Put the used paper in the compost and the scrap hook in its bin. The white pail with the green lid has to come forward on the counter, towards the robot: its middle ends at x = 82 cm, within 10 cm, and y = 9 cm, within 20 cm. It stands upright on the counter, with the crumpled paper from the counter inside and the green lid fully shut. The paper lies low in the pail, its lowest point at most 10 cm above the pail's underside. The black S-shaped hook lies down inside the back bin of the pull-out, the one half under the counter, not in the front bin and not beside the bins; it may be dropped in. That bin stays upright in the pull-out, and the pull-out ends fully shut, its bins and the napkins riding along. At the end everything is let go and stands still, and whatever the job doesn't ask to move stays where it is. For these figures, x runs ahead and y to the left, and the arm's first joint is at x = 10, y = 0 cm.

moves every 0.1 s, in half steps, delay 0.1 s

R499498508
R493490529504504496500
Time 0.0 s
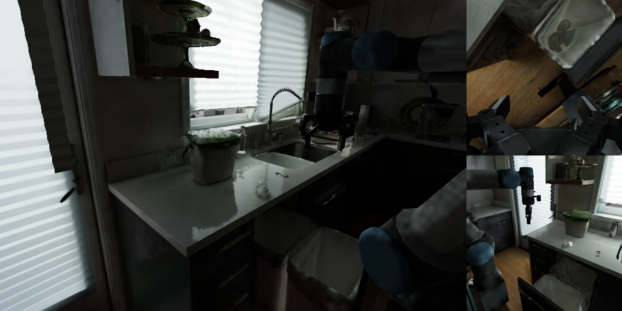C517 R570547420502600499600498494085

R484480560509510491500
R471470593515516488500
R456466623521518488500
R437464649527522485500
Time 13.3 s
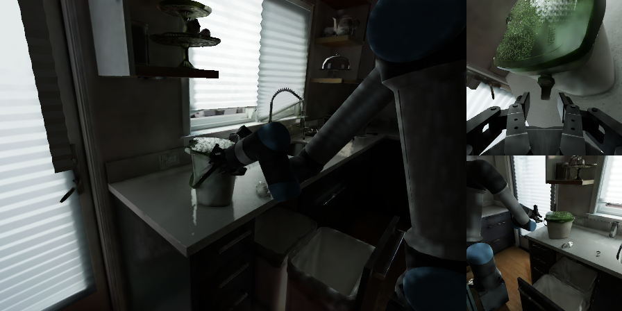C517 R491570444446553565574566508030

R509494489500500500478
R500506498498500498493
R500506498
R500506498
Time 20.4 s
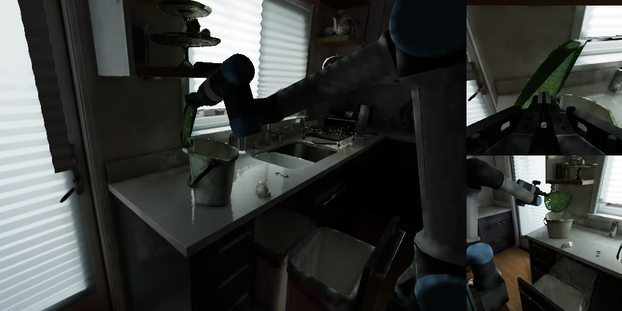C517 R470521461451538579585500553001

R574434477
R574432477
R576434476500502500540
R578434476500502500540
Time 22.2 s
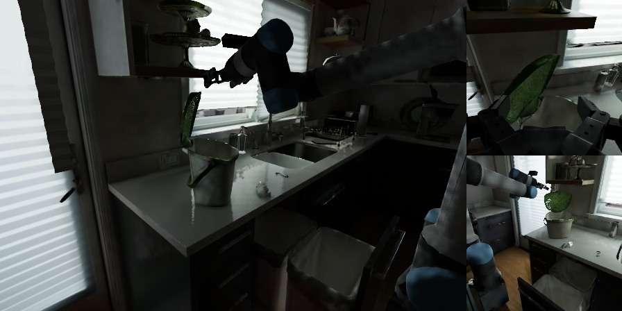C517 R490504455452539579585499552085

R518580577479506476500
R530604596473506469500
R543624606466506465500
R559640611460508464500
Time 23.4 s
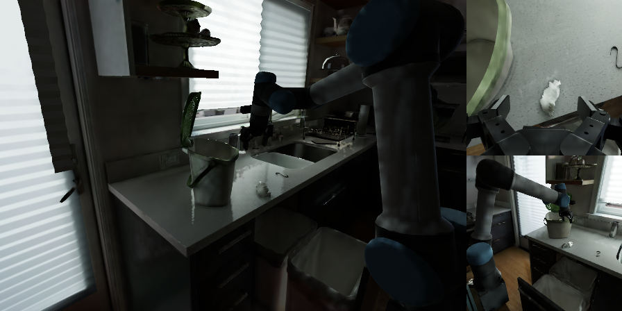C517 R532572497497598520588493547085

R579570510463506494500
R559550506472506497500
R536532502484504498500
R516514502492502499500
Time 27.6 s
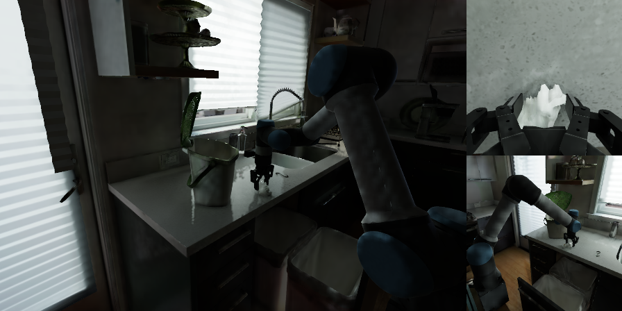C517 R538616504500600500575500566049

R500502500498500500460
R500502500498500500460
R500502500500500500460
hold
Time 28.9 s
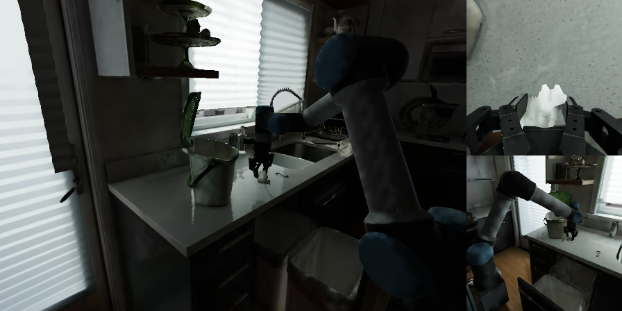C517 R536599502500600499581500559043

R459378488502534500490
R459378488502534500490
R458376486502534500490
R456378486500536502490
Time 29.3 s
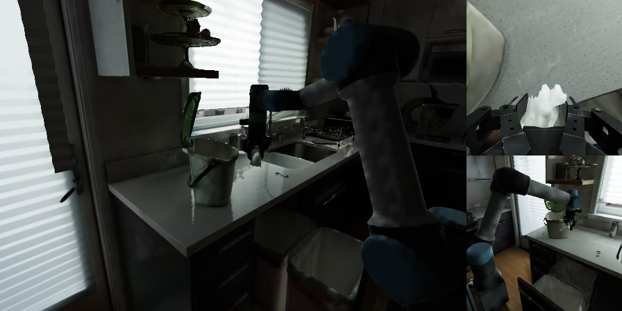C517 R528575500501600499593500538043

R445386477500532502490
R435396468502528500490
R423406457502524500490
R419412456502522500490
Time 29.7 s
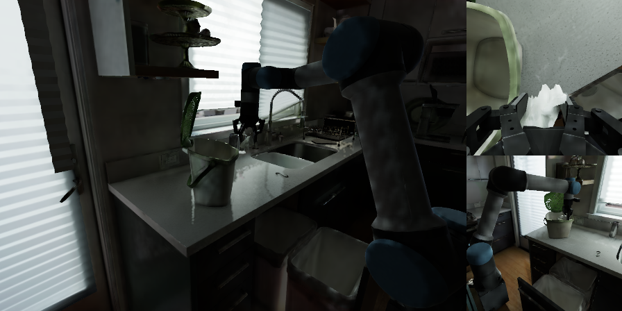C517 R517557494501600500598499519043

R417414454500520502490
R417418452500520500490
R417422452500522500490
R415424452500522500490
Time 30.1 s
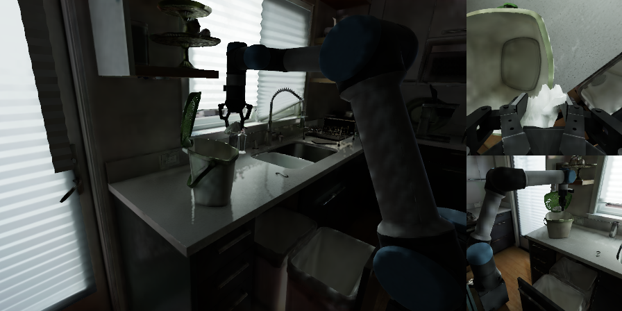C517 R503543487500600500600500508043

R445454471500514500490
R477482488
hold
hold
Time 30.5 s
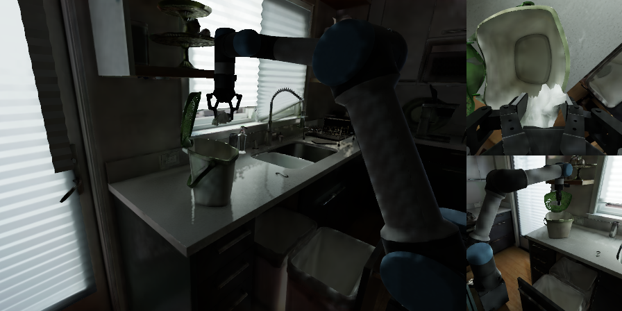C517 R495535482500600500600500500043

hold
R494518505
R481564516
R467630529
R457690534
R456730526
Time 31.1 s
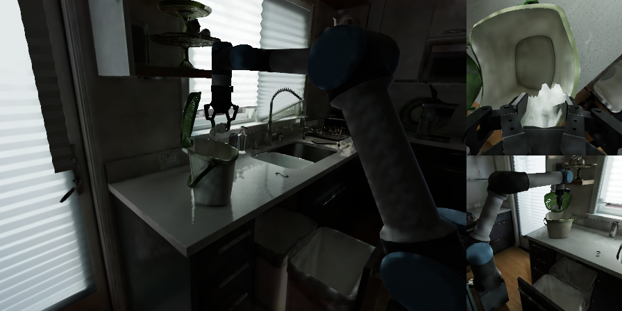C517 R491550486500600500600500500043

R461748512
R473746495
R486720481
R496676476
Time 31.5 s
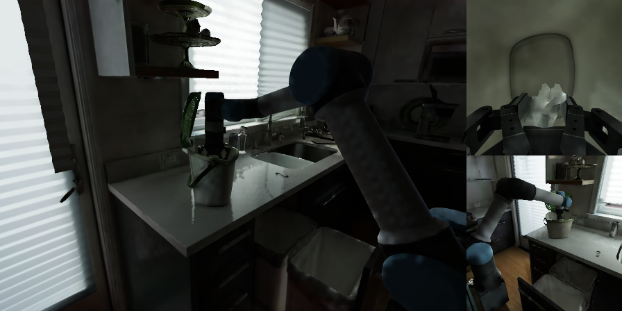C517 R485594488500600500600500500043

R498612480
R499552488
R499514494
R500504498
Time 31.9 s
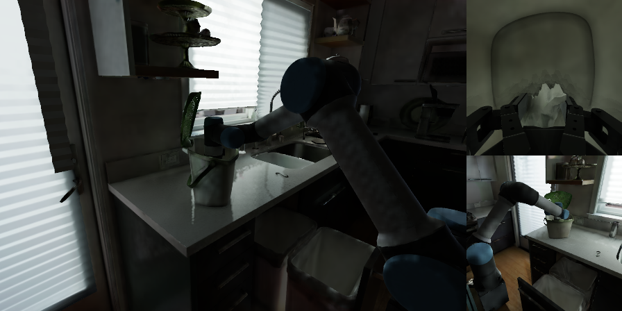C517 R484612485500600500600500500043

hold
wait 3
R500500500500500500516
R500500500500500500516
R500500500500500500516
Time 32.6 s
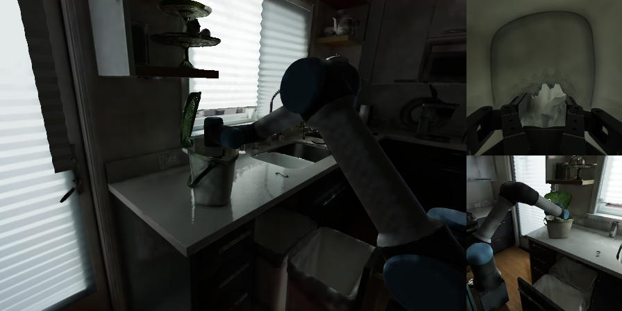C517 R484613485500600500600500500047

R500500500500500500512
hold
hold
hold
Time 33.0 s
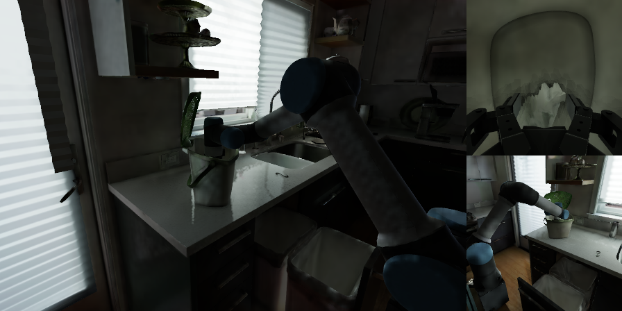C517 R484613485500600500600500500059

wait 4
R500454500
R502406500
R500368500
R500362502
R502360502
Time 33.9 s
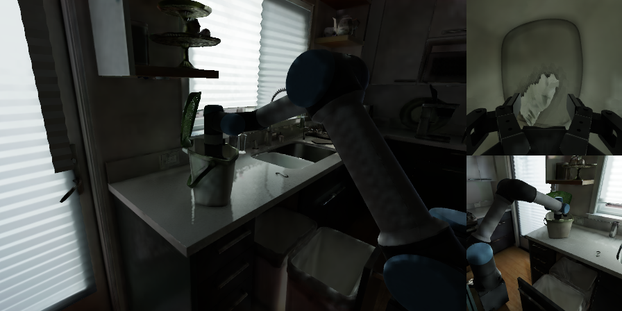C517 R485598484501600499600499500059

R504358502
R510360495
R511360491
R509376471515502505500
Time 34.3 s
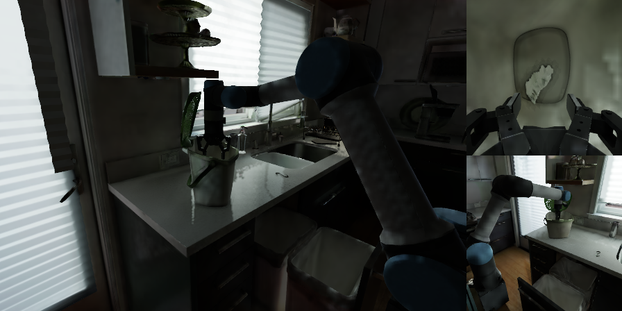C517 R486572483501600499600499500059

R504392455527502507500
R497410434539504510500
R495416426543504510500
R492422418545504510500
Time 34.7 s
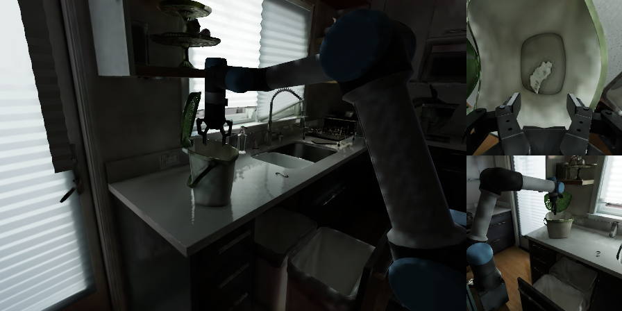C517 R486558474497599516600503498059

R492424416543504510500
R492426416543504510500
R492426416543504510500
R486424423543504510500
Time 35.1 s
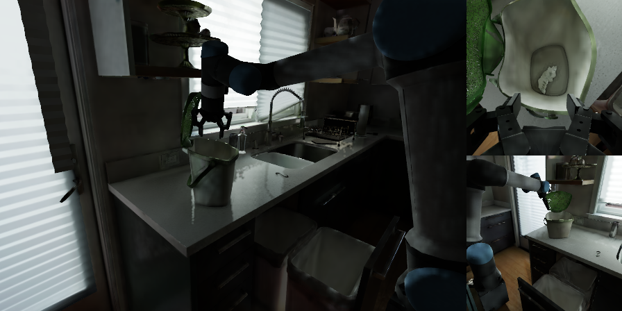C517 R484546459492590542600509498059

R481424430543504510500
R453418452535502509500
R431412469529502507500
R409408491521502506500
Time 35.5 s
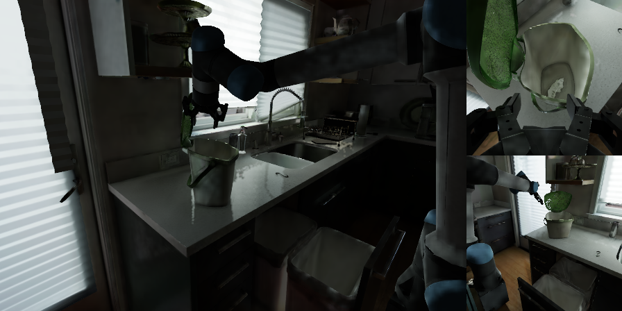C517 R478533448489577563599515499059

R403412500520502504500
R436444504512500503500
R474476503
R502496500
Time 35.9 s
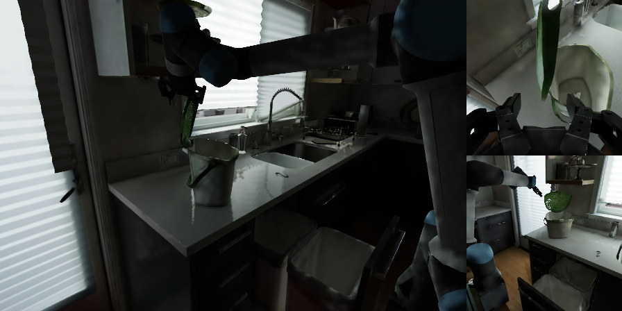C517 R463520447488570571598517500059

R502494502
R502494502
R502492502
R502494502
R502494502
R502496502
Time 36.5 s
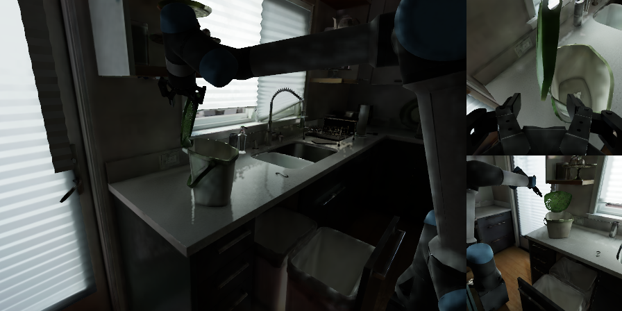C517 R463520448488570571598517500059

R502496500
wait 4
R501508510
R500514520
R499520528
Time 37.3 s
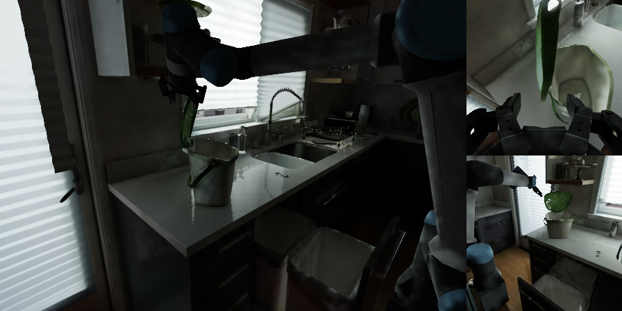C517 R464520448487569571598518500059

R498518520
R498522520
R498524520
R499530526
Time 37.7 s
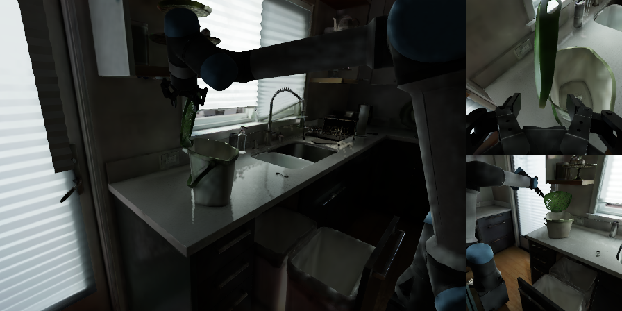C517 R464522453487569571598518500059

R498524520
R506526518498500502500
R514526515499500506500
R518528516501500508500
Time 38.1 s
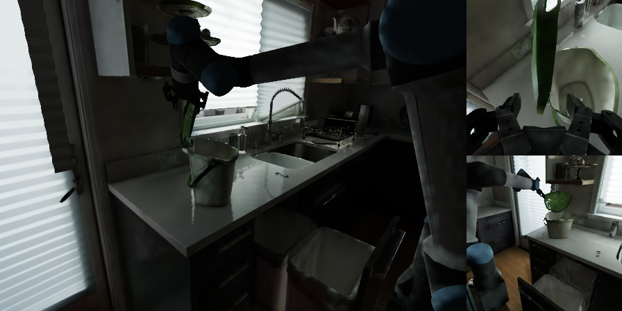C517 R465525456486569571598519500059

R521520508501502510500
R526516501501502512500
R530512499501500514500
R522508500503500510500
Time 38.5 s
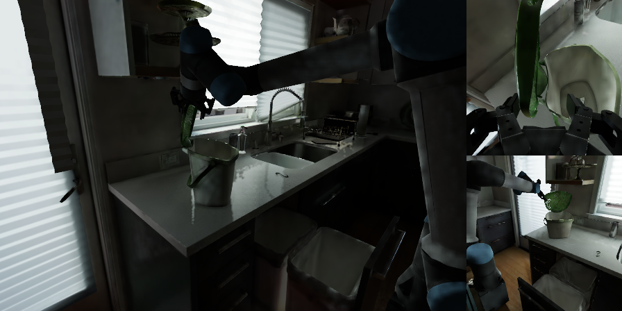C517 R469528457482568572597526499059

R520510500501500510500
R522512500501500510500
R528516499501500514500
R520510498503500510500
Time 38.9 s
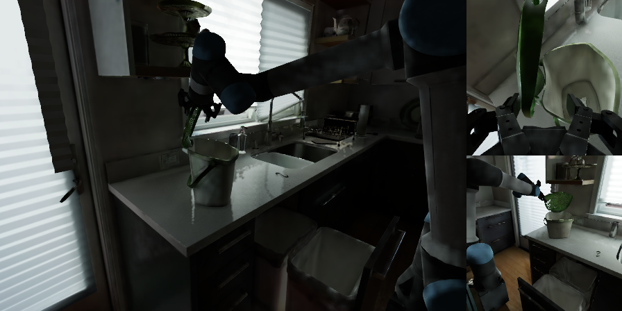C517 R473530457478565572595532500059

R520512498501502510500
R522514500501502510500
R528520501501502512500
R518514500501500510500
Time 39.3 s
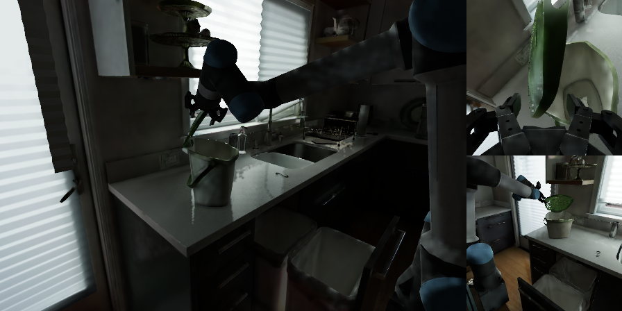C517 R477532457474563573592539499059

R518514500501500510500
R520516500501500510500
R526522499501500512500
R516516498501500510500
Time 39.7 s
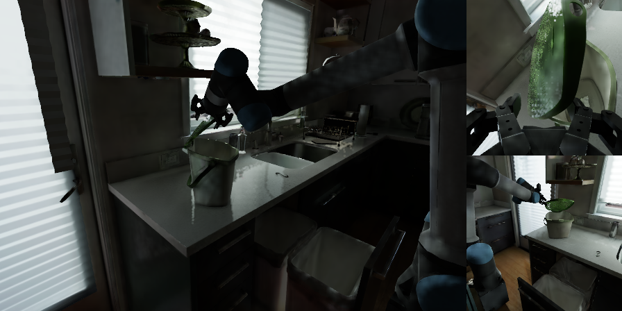C517 R481535457470560574590544500059

R516516498501502510500
R516520500501502512500
R522526500501502514500
R516518500501500510500
